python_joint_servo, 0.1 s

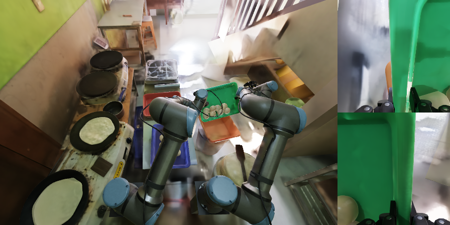R joints -118 -149 -63 -45 122 -49, 757 -613 122, 45 37 -81, 46 -88 -15, 17. L joints -119 -145 -76 -26 92 -34, 684 -283 85, 39 -17 -91, 6 -98 21, 23. Camera -122 0 1053, 62 -1 -79, -2 -100 -1
right.servo_j([-2.051, -2.596, -1.101, -0.780, 2.124, -0.858])
right.gripper.move(0.017)
left.servo_j([-2.069, -2.531, -1.319, -0.453, 1.603, -0.597])
left.gripper.move(0.023)

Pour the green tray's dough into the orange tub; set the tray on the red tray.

right.servo_j([-2.065, -2.612, -1.127, -0.664, 2.205, -0.858])
right.gripper.move(0.000)
left.servo_j([-2.090, -2.532, -1.347, -0.346, 1.684, -0.586])
left.gripper.move(0.000)
